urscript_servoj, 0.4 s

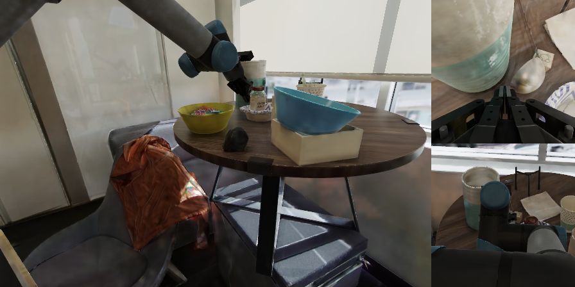R joints -203 -40 76 -158 -87 -6, 846 -206 55, 51 -16 -84, -29 -96 1, 1. Camera 72 -611 204, 75 55 -37, 58 -81 -5
servoj([-3.5491, -0.7028, 1.3293, -2.7578, -1.5181, -0.1016])
rq_move(252)

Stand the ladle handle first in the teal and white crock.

servoj([-3.5868, -0.7207, 1.2266, -2.6261, -1.4639, -0.1634])
rq_move(195)
